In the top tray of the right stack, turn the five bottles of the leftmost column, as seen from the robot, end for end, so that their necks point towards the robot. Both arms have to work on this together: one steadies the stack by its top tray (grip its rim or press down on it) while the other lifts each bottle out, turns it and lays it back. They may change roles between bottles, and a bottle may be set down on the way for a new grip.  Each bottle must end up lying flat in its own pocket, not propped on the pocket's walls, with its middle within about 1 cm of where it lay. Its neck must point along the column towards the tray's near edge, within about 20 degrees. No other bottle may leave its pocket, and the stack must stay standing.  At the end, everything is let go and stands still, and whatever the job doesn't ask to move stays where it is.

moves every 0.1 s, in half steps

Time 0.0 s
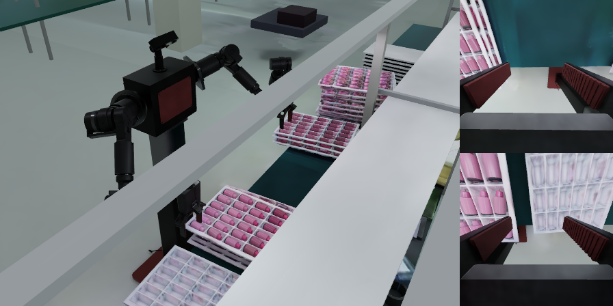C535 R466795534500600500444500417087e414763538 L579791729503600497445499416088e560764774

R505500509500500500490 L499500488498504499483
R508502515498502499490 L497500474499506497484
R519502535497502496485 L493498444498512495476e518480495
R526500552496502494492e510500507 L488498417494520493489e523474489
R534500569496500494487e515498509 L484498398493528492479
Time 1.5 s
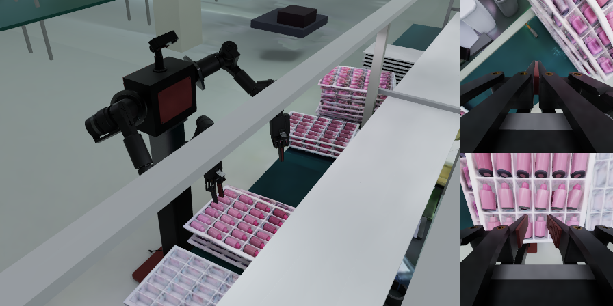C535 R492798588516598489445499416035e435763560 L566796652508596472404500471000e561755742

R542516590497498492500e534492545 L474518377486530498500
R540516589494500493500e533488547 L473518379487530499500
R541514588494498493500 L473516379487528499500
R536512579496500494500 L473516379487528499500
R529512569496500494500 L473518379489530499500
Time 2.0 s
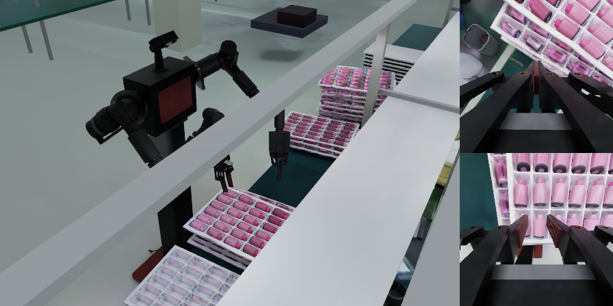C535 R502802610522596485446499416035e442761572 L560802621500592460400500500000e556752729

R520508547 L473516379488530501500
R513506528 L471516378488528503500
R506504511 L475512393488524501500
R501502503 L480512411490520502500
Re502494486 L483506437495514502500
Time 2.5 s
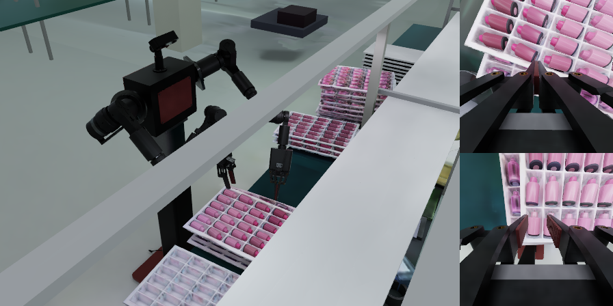C535 R504802615524596484447499415035e444761577 L555806596489588453403500523000e550745715

Re503492484 L487500461496508503500
R502502496 L492498479
L497498492
L497496496
L497496496
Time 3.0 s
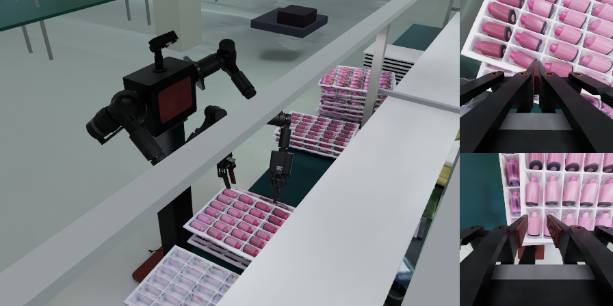C535 R505802615524596484446499416035e445760576 L554807591486587453404499527000e548742711

L497498496
L496498498
L496498498
hold
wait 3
R503504499 L502504501
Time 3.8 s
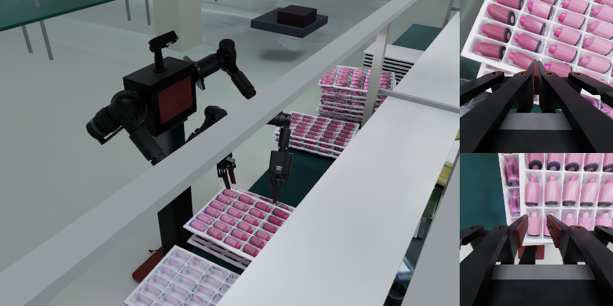C535 R505803615524596484446499416035e445760576 L553807591486587452404499527000e548742711

R503506499 L501508503
R504512500 L500518504
R507516499 L502524505500498500500
R512520499 L502524505
R512524499 L500520504
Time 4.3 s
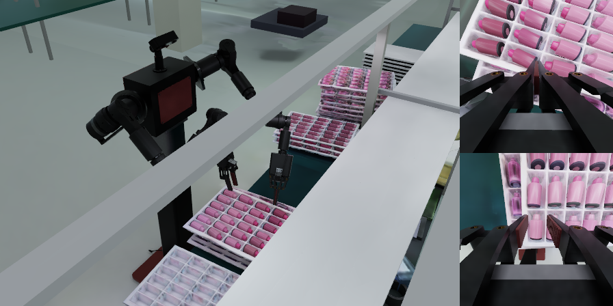C535 R507806615524596484446500416035e444760575 L554810591487587452403500526000e548744712

R509524500 L499516502
R509520500 L500514500
R507514499e501496489 L500512500
R504508500e501494489 L499510502
R500506500 L500506500
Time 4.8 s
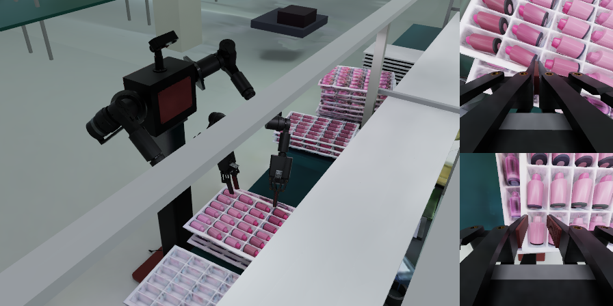C535 R509810615524596484446499416035e443760574 L554813591487587452403500526000e547745712

hold
hold
hold
hold
R504504497501504498487 L499502502
R505510494501506498487 L499504502
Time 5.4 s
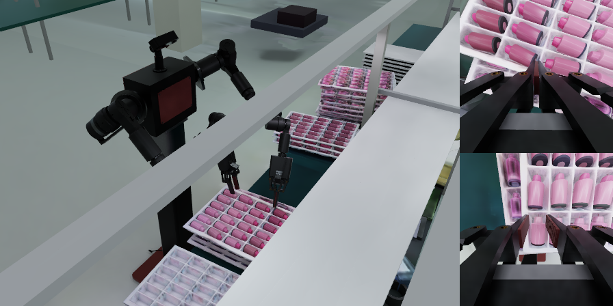C535 R509811615524596484445500417026e443761574 L554814591487587452403500526000e547745713

R505516494500504500491 L501504503
R504520495 L501504503
R503520499 L501504503
R500520500
R500518500
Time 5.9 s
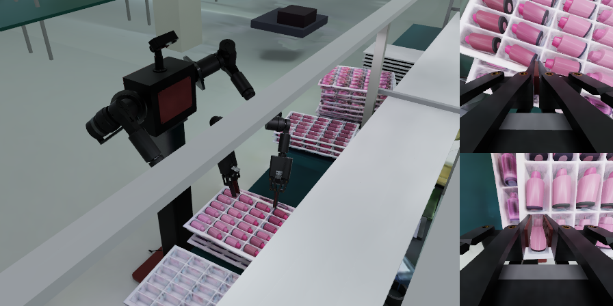C535 R510815614524596484443500417020e442762574 L554814591487586451403500526000e547746713

R498518499
R498512499
R500508500
R497506501499498502493
R497504501499498502493
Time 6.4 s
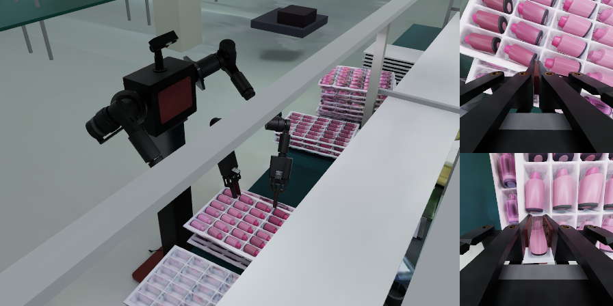C535 R512816614525595483443501418019e441762574 L554814591487586452403500526000e547746713

R497504501500500500495
R496504500
R496504500
R496504500
R497504501499498502506
R497504501
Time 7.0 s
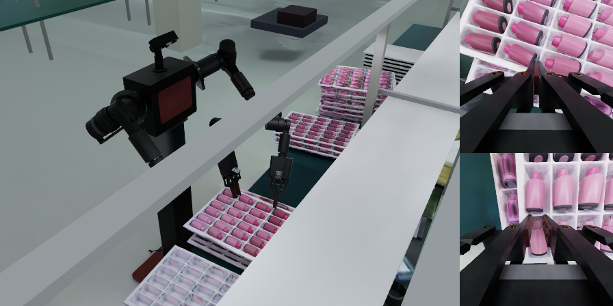C535 R512817614526595483443501418019e441762574 L554814591487586452403500526000e547746713

R496504500
R496504500
R497504501
R497504501
R496504498
R496504500
R496504500
R496504500
R496504500
R497504501
R497502501
R496502500
R496498500 L500500500500500500505
R497492501 L499502502
R497476501 L501504503
R498462499 L501506503
R500456500 L501504503
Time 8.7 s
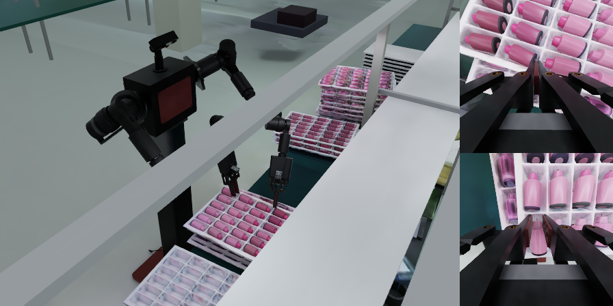C535 R510813613523596483443499418019e443761574 L554814591487586451403500526000e547746713

R502456501 L501504503
R501468503499484506500
R499480502498470510500
R496490503495448515500
R494498504492426521500
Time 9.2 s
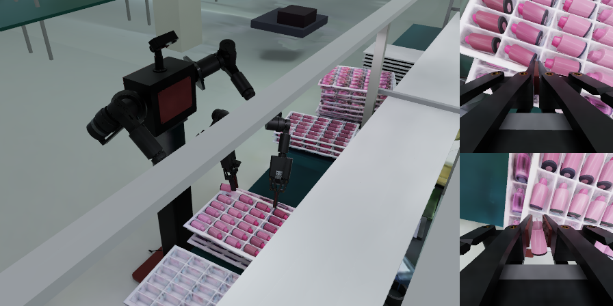C535 R509806615520597486466494406019e447755572 L554814591487586451403500526000e548746713

R492500503495414524500
R489500504497406525500
R489500504499404522500
R489500506501404521500 Le507492503
R485500508504404520500 Le510492502
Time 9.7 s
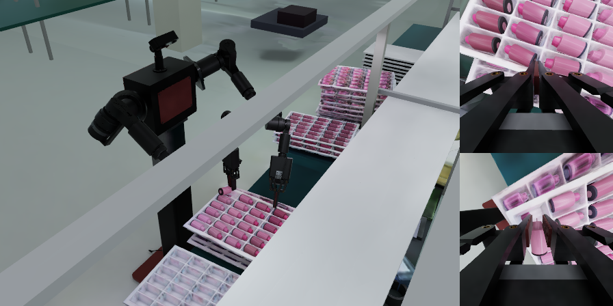C535 R506807617506600496556493417019e452744564 L554814591487586451403500526000e548746714

R485500508508404517500
R484498510510404516500
R484498510513404515500e509482500
R487498509517406510500e505488498
R487498509520406509500
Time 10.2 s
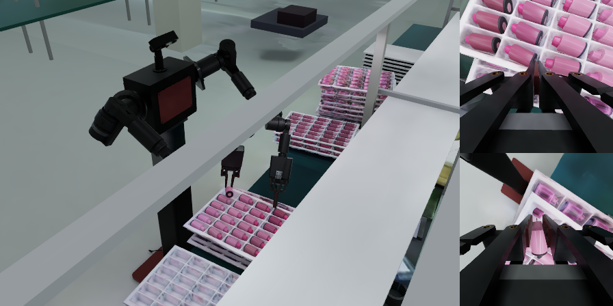C535 R501807620489599507599510509019e454738562 L554814591487586451403500526000e549745714

R488498507523406507500
R490498507524406505500
R491504505522418504500
R495510506521434503500
R496510505517456501500
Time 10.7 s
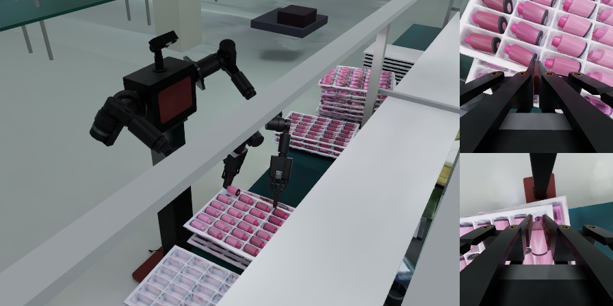C535 R499808621477596515563503577019e456734562 L554814591487586451403500526000e549745714

R496508503511476501500e499510506
R498504499504488500500e499510506
hold
hold
hold
R498504504500504500500
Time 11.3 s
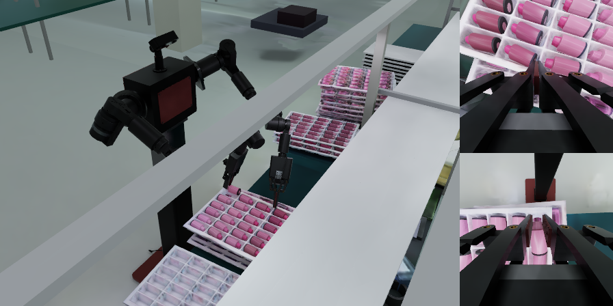C535 R499808621476596517557500582019e456735563 L554814591487586451403500526000e549745714

R495508506500510500500
R494518504500508500500
R496524503500504500500
R497524501
R498524499
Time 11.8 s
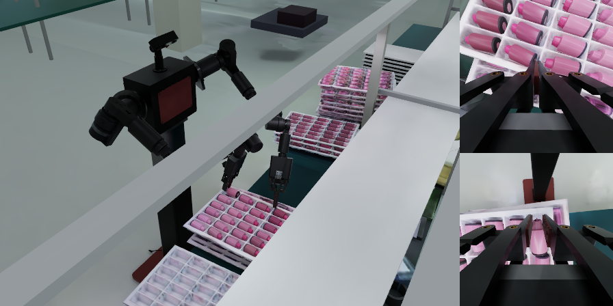C535 R498812622477596518561500579019e454738562 L554814591487586451403500526000e549745714

R500518500
R500514500
R500508500
R500506500
R500504500500500500514
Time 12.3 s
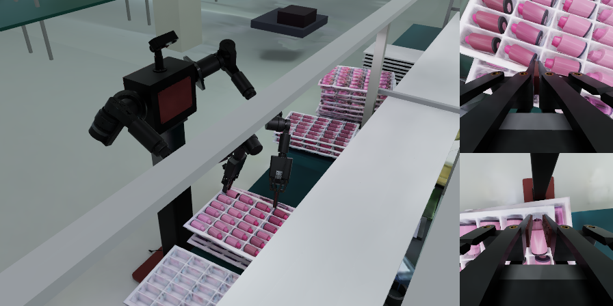C535 R498815622477596518561500579020e454739562 L554814591487586451403500526000e549745714

R500502500500500500508
R500500500500500500505
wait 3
R500490500
R500482500
R500466500 L499494502
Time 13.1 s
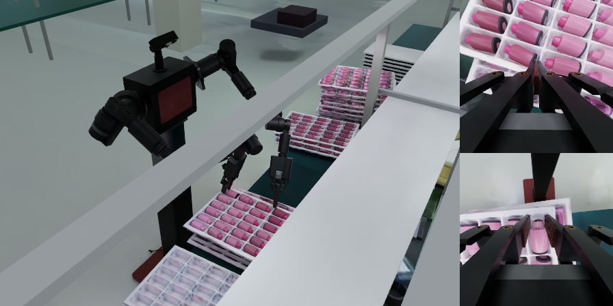C535 R498814622476596518561500579027e454739562 L554814591487586451403500526000e549745715

R500454500 L501484503
R502464492499500497510 L511468519
R501480485497500496510 L520456538
R500492467494498493508 L521464572498492499500
R502498454492498489500 L518482603496486498500
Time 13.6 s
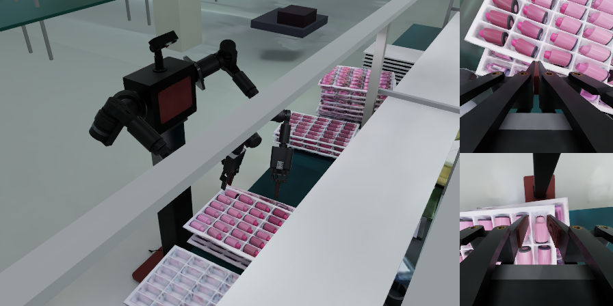C535 R498807618480597515560500580035e454735559 L556806602489586450403500522000e554749723

R512500455489498486500 L484496610494480499500
R520502461487498485500 L453504604496474500500e505568613
R529502467488498483500 L423504588494474499500e483562587
R533502471488498483500e495502496 L406504573494474499500
R537502473488498483500e498502499 L402504569493472497500
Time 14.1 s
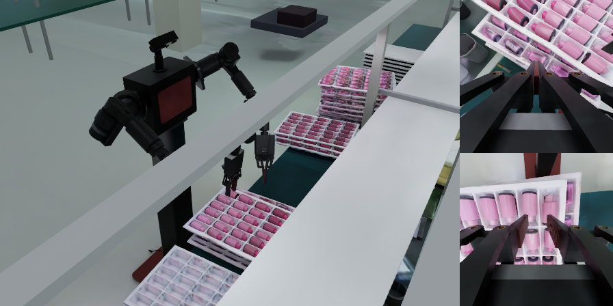C535 R504808609493600505559500580035e451734554 L545806624501583445400500497000e554764746

R539502474490496484500 L399504565493472497500
R540500472489496486500 L390504555494474499500
R540498472487498485500 L385502543494474499500
R540498477488498483500 L377500508495478497500e401538460
R540496481488496483500 L378500478495482497500e406520432
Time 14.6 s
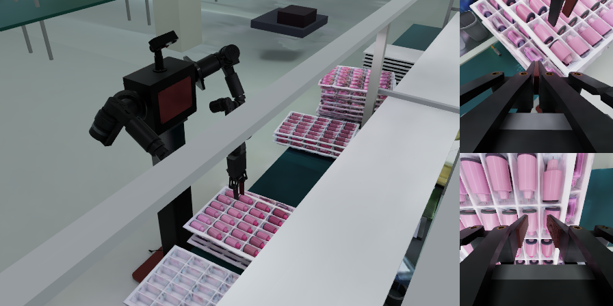C535 R515808602508599494557501582035e452733554 L514808635519580443405500468000e533777745

R543498489488498483500 L401506462496488498500
R547500498488498483500 L427508453498496499500
R544504505492496485500 L458518467e497486463
R539508507493496488500 L482528483e523484484
R526510506493498492500 L499524493
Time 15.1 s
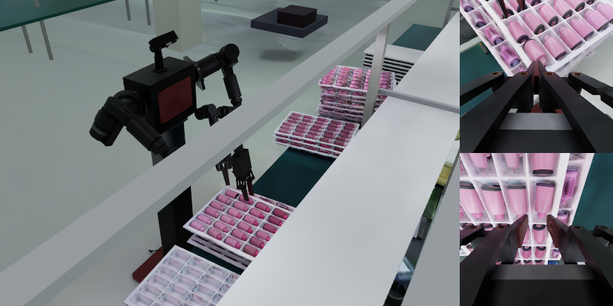C535 R526809602522596485555501584035e453733556 L501812627522579443407500464000e526776735

R515508505496500494500 L503518499
R507504503 L499514502
L499512502e522488495
L499514506e529486496
L503512508
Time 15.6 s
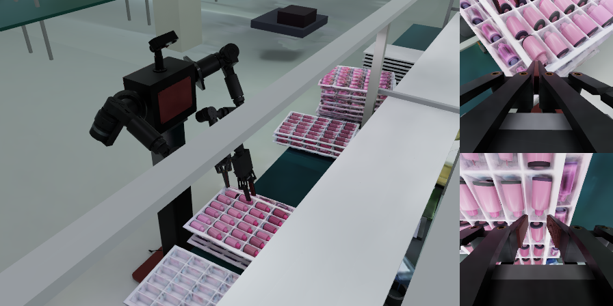C535 R528809602524596484555500584035e454733557 L501815627522579442407500464000e529775735

L504508506
L501504503
hold
hold
R501508503500504500487
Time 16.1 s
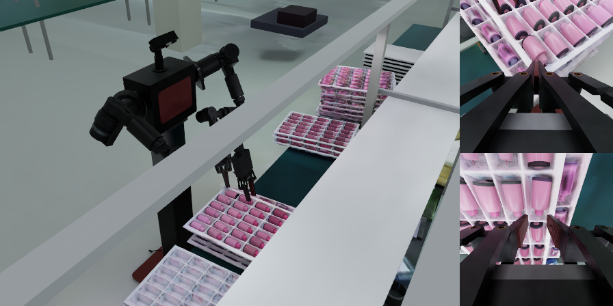C535 R528810602524596484555500583034e454733557 L501815627522578442406500465000e530775736

R502516505500508500487
R501518503500504500491
R502520501
R503520499
R500520500
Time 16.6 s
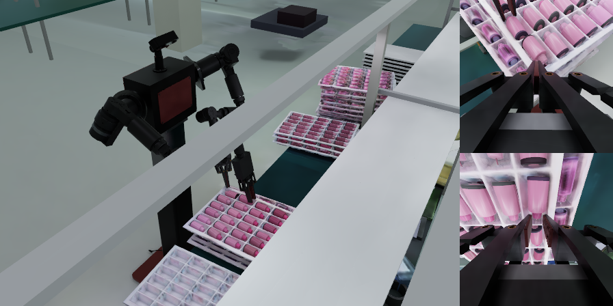C535 R529814603524596483558500582021e453735559 L501815627522578442406500465000e530775736

R498518499
R500518500
R500512500
R500508500
R500506500500500500493
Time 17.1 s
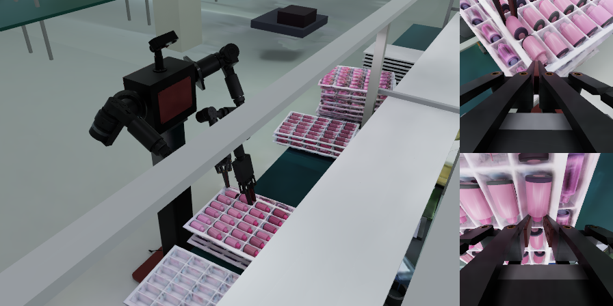C535 R529817602525595483558500582022e453737559 L501815627522578442406500465000e530775736

R500502500500500500493
R497502501499500502494
R497502501499500502505
R500500500
hold
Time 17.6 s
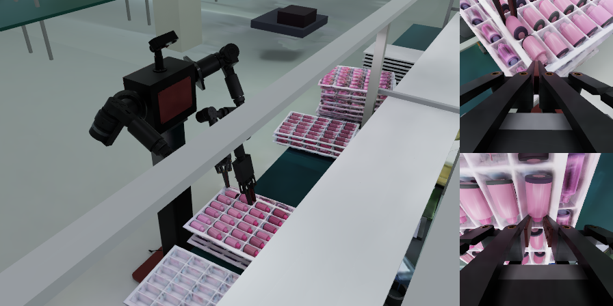C535 R529817602524595482558500582021e453737560 L501815627522578442406500465000e530775736

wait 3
R500494500
R500486500
R500470500
R501456498
R503452499501502498500
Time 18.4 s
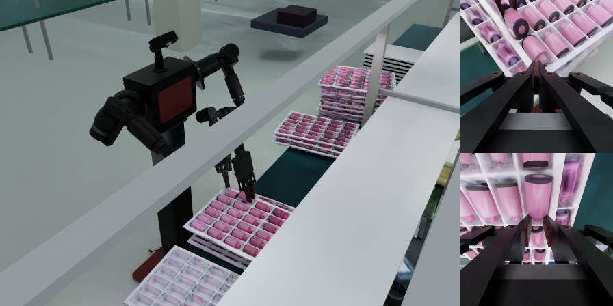C535 R528813603523596483558501582021e454735559 L501815627522578442406500465000e530775736

R503454499501504498500
R502468501509522500500
R499482502516542499500
R494494504522568501500
R490500507527586504500
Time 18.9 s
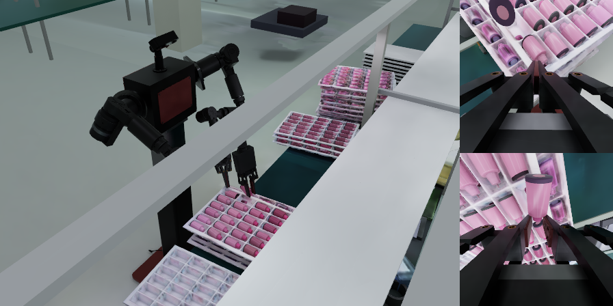C535 R528805603519597487581492558021e455734561 L501815627522578442406500465000e530775736

R489502508526596506500
R489502510525602507500
R485502513522602510500e503532541
R481502513518602513500e504530544
R479500517515604516500
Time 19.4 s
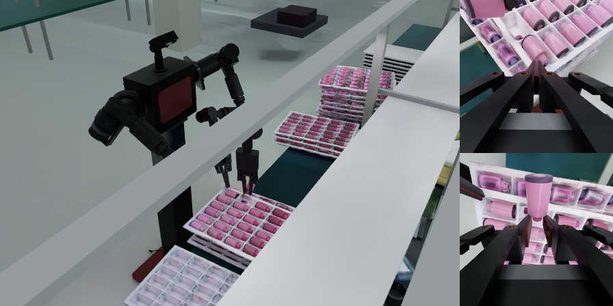C535 R524806606503600498593496463021e456741569 L501815627522578442406500465000e530775736

R480498515511604519500
R482498516506604520500
R482498514503602521500
R485498513500602524500
R488498512496602527500
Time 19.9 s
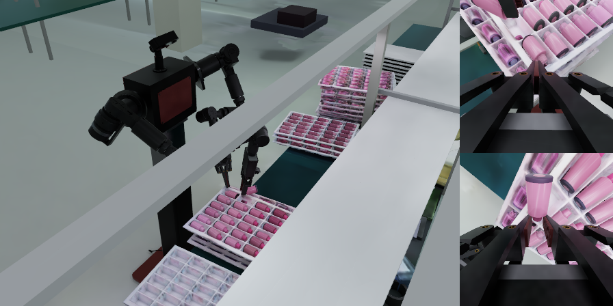C535 R518806609484598509505510401021e459741580 L501815627522578442406500465000e530775736

R489502510494588526500
R491508509493578525500
R495508506494552517500
R497506505496530509500
R499504502497514505500
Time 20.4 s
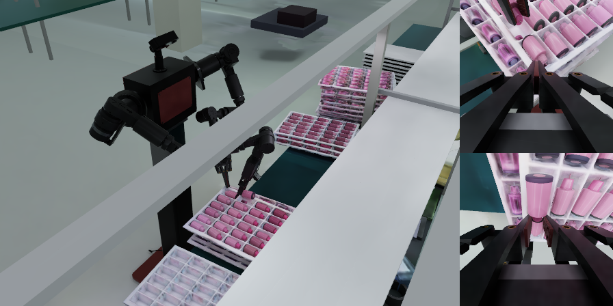C535 R516808611474596514453501412021e462737587 L501815627522578442406500465000e530775736

hold
hold
hold
hold
R502504496
R504510497
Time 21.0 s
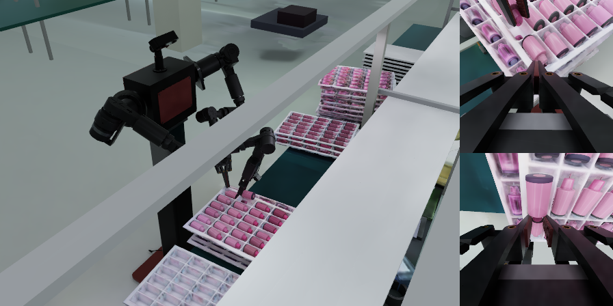C535 R516808611474595514452500412021e462737587 L501815627522578442406500465000e530775736

R504520497
R502526496
R501526498
R500524500
R500518500
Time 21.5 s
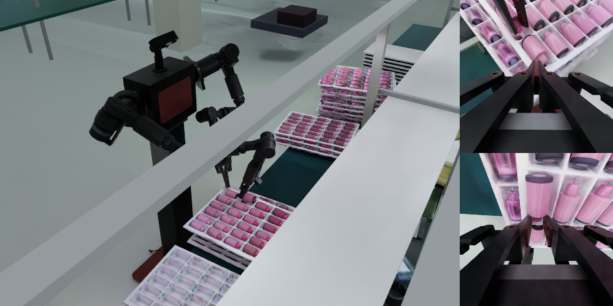C535 R517814610475596515452501412021e462737587 L501815627522578442406500465000e530775736

R500514500
R500508500
R498506499
R500504500500500500514
R500502500500500500508
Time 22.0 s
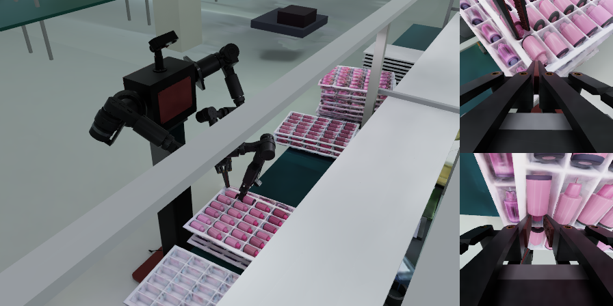C535 R517816610474596514452500412025e462738587 L501815627522578442406500465000e530775736

R500500500500500500505
hold
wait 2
R502492501
R500484500
R500466500
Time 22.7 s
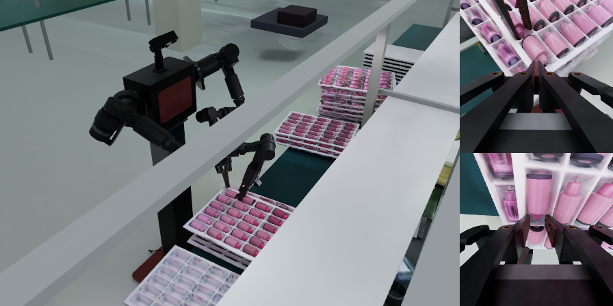C535 R516815610474595514452500412028e462738587 L501815627522578442406500465000e530775736

R500454500
R507460494497502496509
R511474490496502494509
R532488475492502485507
R550498464485504475500
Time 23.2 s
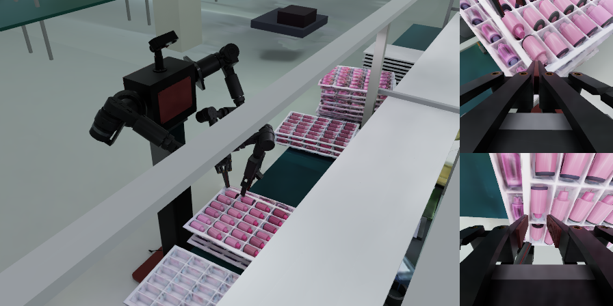C535 R522807608482598511451501413035e462737586 L501815627522578442406500465000e530775736

R577504448480506466500
R598508433477506460500
R590508436478506463500
R577508443480506468500
R548508463485504480500
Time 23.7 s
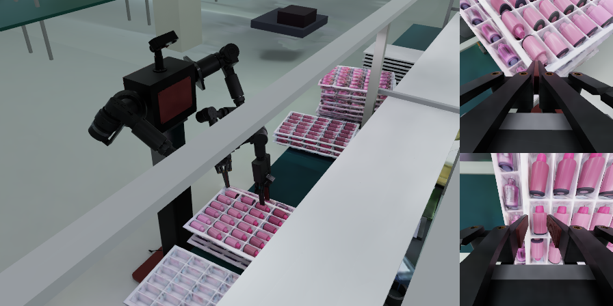C535 R544809593514599492446501416035e458744581 L501815627522578442406500465000e530775736

R525506479490502489500
R511504490495502496500
R502500496
hold
hold
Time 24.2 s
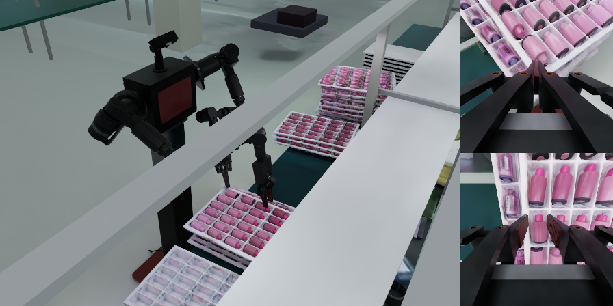C535 R546809591517598489446500416035e457745581 L501815627522578442406500465000e530775736

R503508495497496496487
R504516491496494494487
R502520490497496496491
R502522492
R500520496
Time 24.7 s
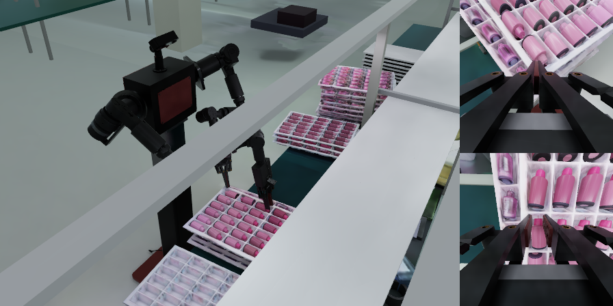C535 R547813590521597488448500415020e455748580 L501815627522578442406500465000e530775736

R499518497
R500518500
R500518500
R498514499
R498508499
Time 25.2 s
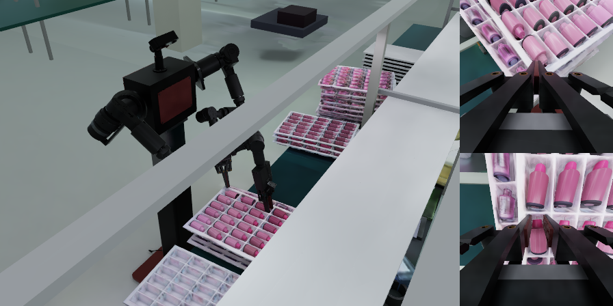C535 R548816590521597488448500415021e455749580 L501815627522578442406500465000e530775736

R498504499500500500493
R498502499500500500493
R498502499500500500494
R498502499500500500505
hold
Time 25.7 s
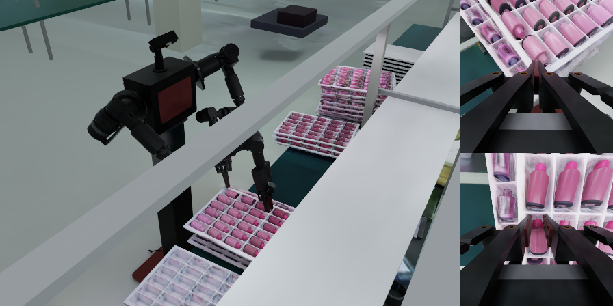C535 R548816590521597488448501415021e454749580 L501815627522578442406500465000e530775736

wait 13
R499494497
R498488499
R498470499
R499454497 Le513490491
R501450498500498500500 Le517488488
R501452498500496500500
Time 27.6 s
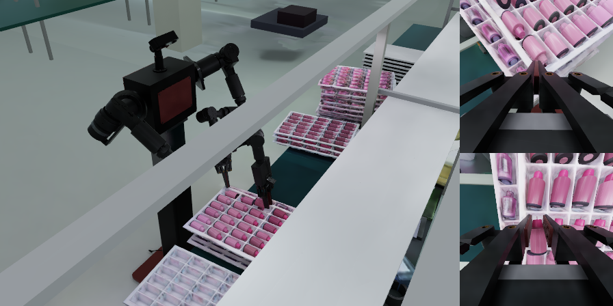C535 R546809589520597488448500414021e456746579 L501815627522578442407500465000e532773735

R497468501496478505500
R496482503491458509500
R494490504491434514500
R489496504489414519500 Le511490490
R488498503489404519500 Le514488489
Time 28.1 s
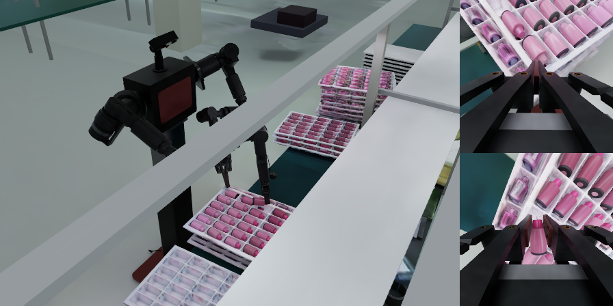C535 R545805591515598491508489401020e459739576 L501815627522578442407500464000e533772734

R487500505492400518500
R488500503492400516500
R487500505494398517500
R484500506497398516500
R486498507499400513500
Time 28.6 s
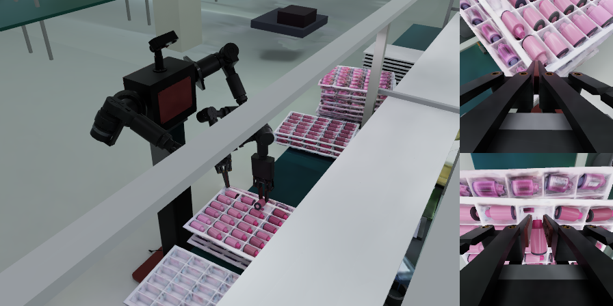C535 R541806593506600496590493456020e461731573 L501815627522578442406500465000e534771733

R485498508501400512500 Le508492493
R483500508503398512500 Le511490492
R483500508504398511500
R483500508507400508500
R485504508508410506500
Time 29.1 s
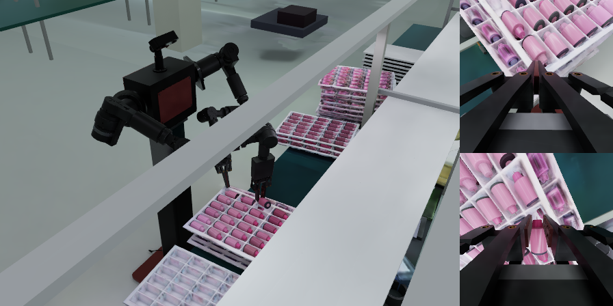C535 R537806596497600502585501552020e463725572 L501815627522578442406500465000e535770733

R486510507506422505500
R491510505505448503500
R496508503504472502500
R497504501502486501500
Le505494494
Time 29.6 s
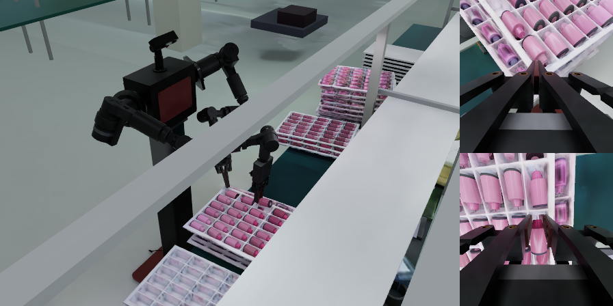C535 R535808597494600505561500579020e463724573 L501815627522578442406500465000e536770733

Le505494494
hold
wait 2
R500508500
R499514502
R497522501
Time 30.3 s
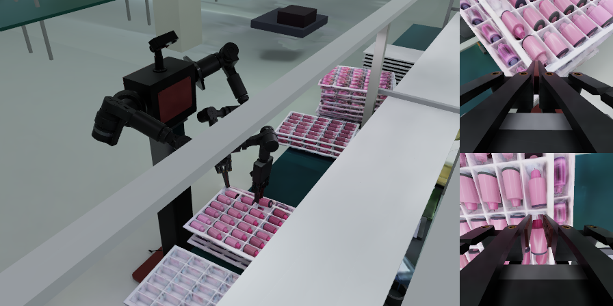C535 R535808597495600505561500579020e463724573 L501815627522578442406500465000e536770732

R496530503
R497530501
R500528500
R500522500
R499516502
